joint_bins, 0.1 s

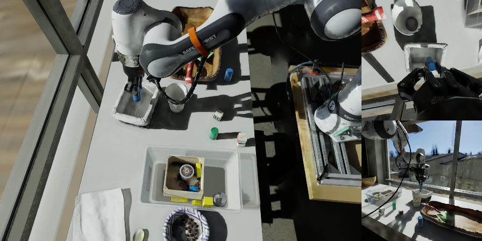R joints -6 41 7 -79 -4 126 13, 755 -2 174, 9 3 -100, 21 98 4, 29. Camera 560 485 904, 3 -46 -89, -100 -7 0

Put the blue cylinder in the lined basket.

128 137 128 139 128 127 127 0
